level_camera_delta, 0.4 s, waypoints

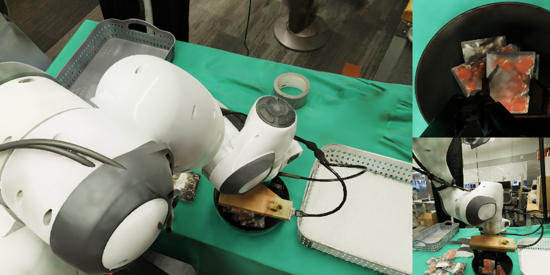R 90 905 440, -6 100 3, -97 -6 22, 46. Camera 961, 0 83 56, 100 0 0

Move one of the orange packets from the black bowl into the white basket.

R573399488501500498486
